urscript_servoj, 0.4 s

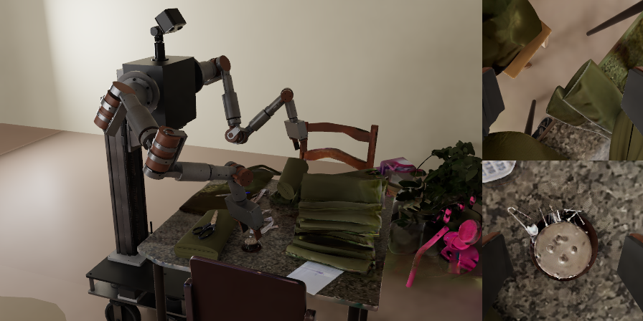R joints -31 42 8 -92 72 55 -4, 458 -298 67, 16 29 -94, 86 -50 0, 66. L joints -114 -107 74 -118 24 119 -27, 463 450 154, 27 1 -96, 63 -76 17, 72. Camera 940 -1742 900, -32 88 -34, 94 34 0
servoj([-0.5343, 0.7303, 0.1482, -1.5985, 1.2497, 0.9672, -0.0715]) # right
rq_move(22) # right
servoj([-1.9885, -1.8654, 1.2958, -2.0680, 0.4200, 2.0812, -0.4640]) # left
rq_move(0) # left

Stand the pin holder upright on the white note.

servoj([-0.5420, 0.7352, 0.1468, -1.5895, 1.2454, 0.9591, -0.0770]) # right
rq_move(23) # right
